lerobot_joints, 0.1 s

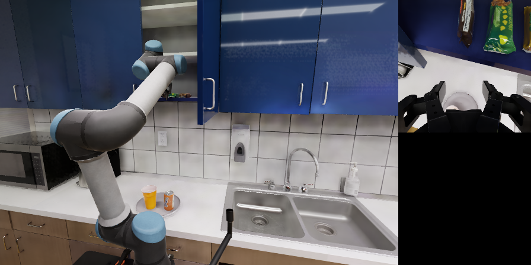R joints -188 -105 72 -92 -75 -19, 460 130 653, 59 17 -79, 27 -96 -1, 56. Camera -582 -308 681, 96 20 -20, 21 -98 0
{"j1.pos": -188.2, "j2.pos": -105.1, "j3.pos": 71.7, "j4.pos": -92.3, "j5.pos": -75.3, "j6.pos": -19.3, "grip.pos": 66}

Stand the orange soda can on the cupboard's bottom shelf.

{"j1.pos": -193.7, "j2.pos": -112.4, "j3.pos": 87.3, "j4.pos": -97.8, "j5.pos": -68.6, "j6.pos": -29.2, "grip.pos": 66}
